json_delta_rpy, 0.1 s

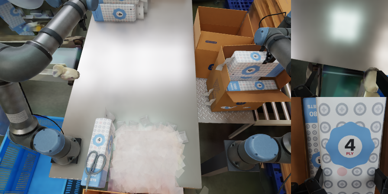R 522 -618 499, 0 1 -100, 100 5 0, 74. L 659 402 595, 0 0 -100, -99 -15 0, 88. Camera -201 27 1415, 44 2 -90, 3 -100 -1

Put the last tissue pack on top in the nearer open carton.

{"right": {"position": {"x": 0.1, "y": 0.0, "z": -5.9}, "grip": 0.38}}
